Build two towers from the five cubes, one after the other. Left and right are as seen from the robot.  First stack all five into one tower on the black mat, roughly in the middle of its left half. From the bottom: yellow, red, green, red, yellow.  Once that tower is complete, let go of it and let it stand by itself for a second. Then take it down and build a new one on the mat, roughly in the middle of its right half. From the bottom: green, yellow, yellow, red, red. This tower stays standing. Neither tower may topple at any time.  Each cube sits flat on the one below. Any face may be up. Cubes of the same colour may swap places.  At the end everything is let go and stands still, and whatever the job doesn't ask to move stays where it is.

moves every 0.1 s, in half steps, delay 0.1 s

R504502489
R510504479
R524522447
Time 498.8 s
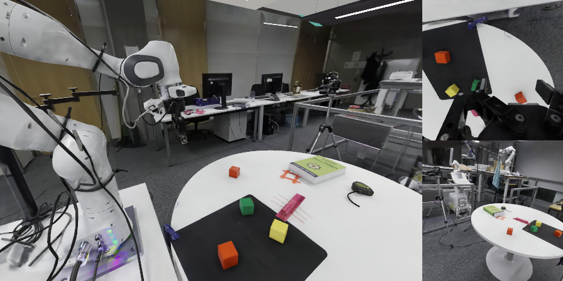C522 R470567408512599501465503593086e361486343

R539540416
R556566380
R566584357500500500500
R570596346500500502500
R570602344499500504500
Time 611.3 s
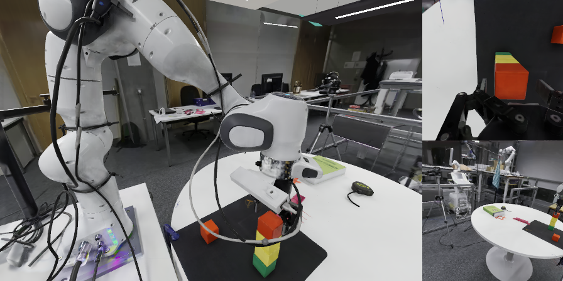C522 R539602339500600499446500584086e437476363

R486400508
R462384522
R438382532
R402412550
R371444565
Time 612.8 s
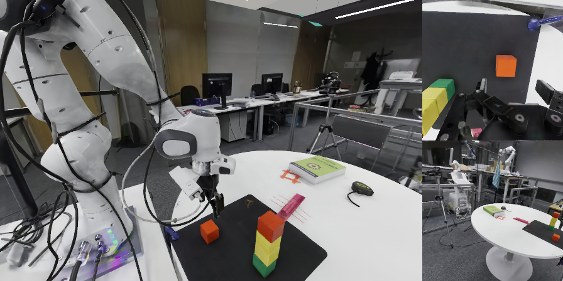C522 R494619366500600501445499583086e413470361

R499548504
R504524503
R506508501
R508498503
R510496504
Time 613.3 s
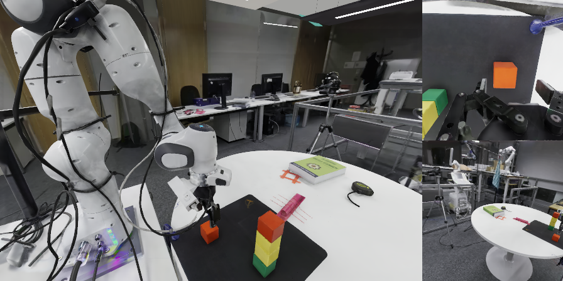C522 R492626366500600500446500584086e421471363

R510496504
R508496503
R506498503
hold
hold
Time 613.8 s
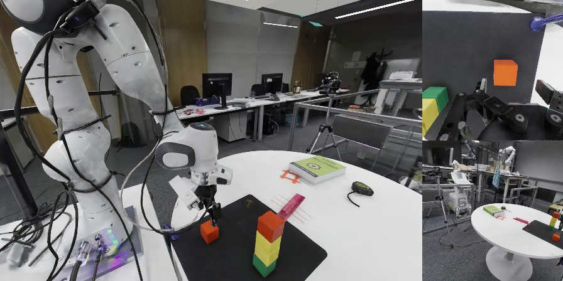C522 R494625367501600500446500584086e422471364

hold
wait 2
R502514498
R509526497
R513552498
R517576497
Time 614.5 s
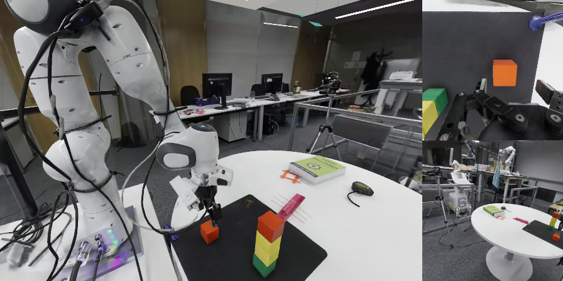C522 R494627367499600501448499585086e426473365

R515586495
R512588492496494499500
R510570492496494499500
R510550490496494497500
R510528488498494498460
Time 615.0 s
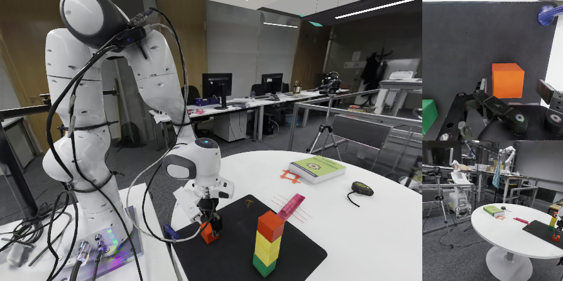C522 R494640368498600500448498586086e439477371

R510512490499494496460
R510502492499496496460
R507498493499496494460
R507498493501496494460
R505498493501496496460
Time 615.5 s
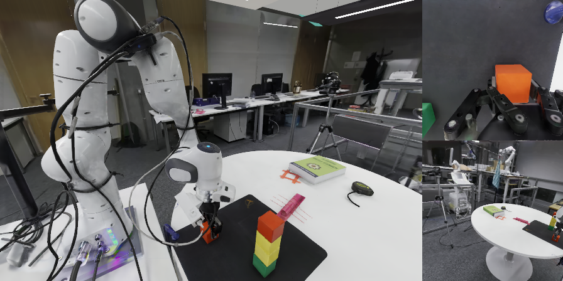C522 R495642367498600500448499585051e443479372

R497484491501496496460
R493468493498498498460
R492432497498498498460
R492396501
R493352503
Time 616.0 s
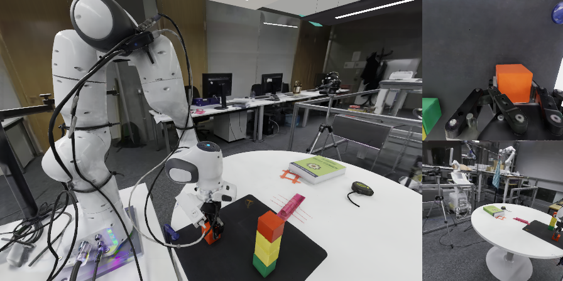C522 R498638364500600497445502584051e437477369

R495318503506502501490
R510302490506504499490
R524296478506504499490
R548306458
R565322440
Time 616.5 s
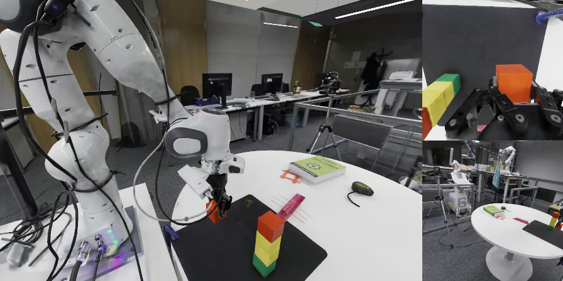C522 R504607363501600501446499584051e414470359

R587348424
R601370412495500503490
R614408406495498505490
R622438406495498507490
R617484415496500510490
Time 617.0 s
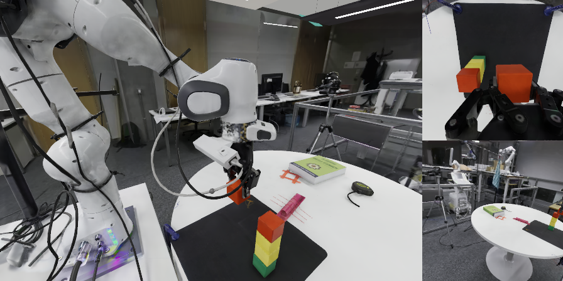C522 R522582349504600502446501584051e411471357

R611518424496500511490
R583538444496500511490
R560542460496498511490
R534530478496498510490
R519512487497500506490
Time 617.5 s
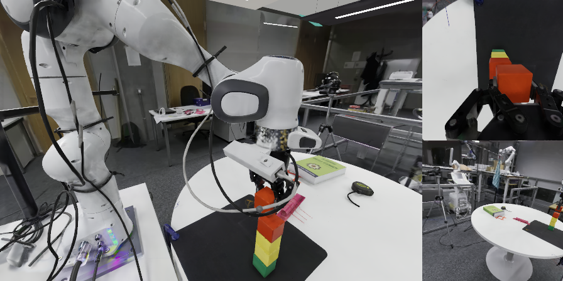C522 R537587340501600500446500584051e427473361

R508498491
R503490494
R499490496
R499492496
R496494497
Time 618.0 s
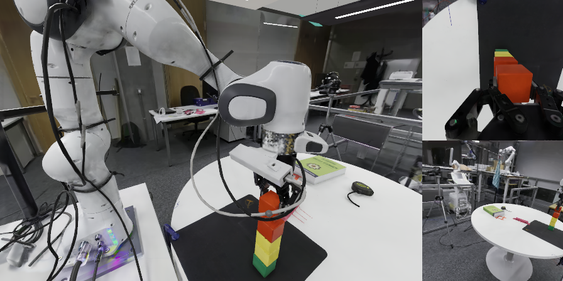C522 R539587339501600500446501584051e431474362

R494496499
R496496501
R497498504
hold
hold
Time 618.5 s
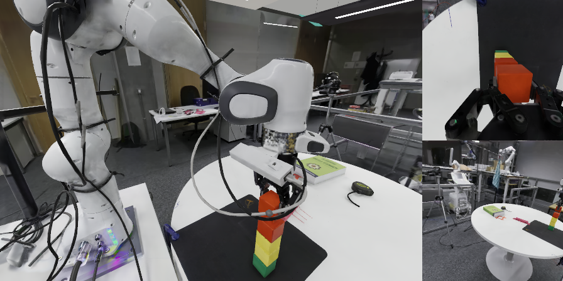C522 R538587338500600500446500584051e431474362

hold
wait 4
R502512498
R504526499
R505534497
R507542497500498500490
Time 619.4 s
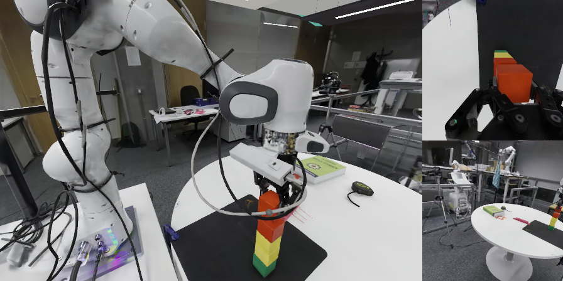C522 R538588339499600500446499584051e431474362

R509536497
R511528496
R511518496
R511512496
R511510496499498494490
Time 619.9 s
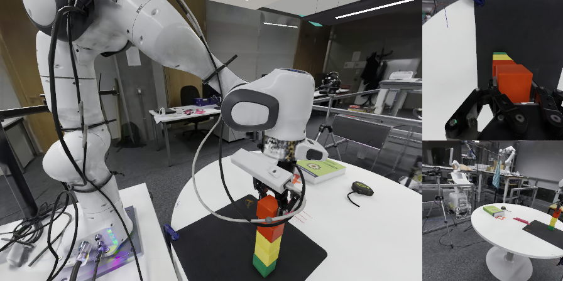C522 R537591339497600500446498584051e433475363

R511510496499498494490
R507510497501500496536
R502510498500500498536
R498506498500500498536
R498504498500500500529
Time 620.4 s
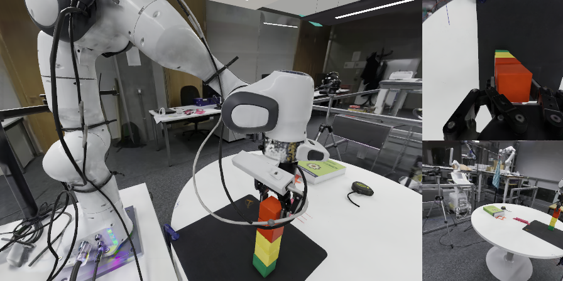C522 R539592339500600500445500584067e434475363

R496488497500500500520
R496474499500500500511
R494442501
R494412501
R473378503
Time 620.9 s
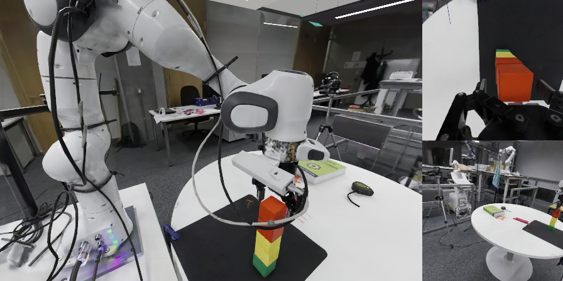C522 R540589339501600500446500584086e431474362

R453358504
R430364506
R415378509
R419410510497504504500
R427440509495504503500
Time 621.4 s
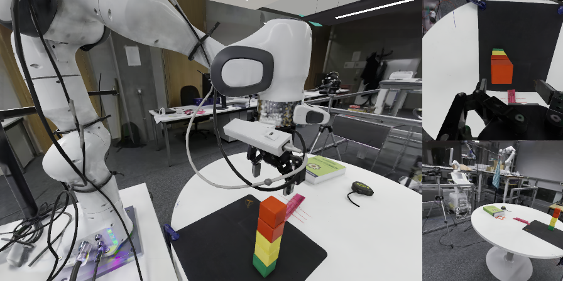C522 R533568340502600502444499583086e419471358

R444468504495504505500
R459486501495504505500
R472494499493504507500
R476494496493504507500
R479492494493504507500
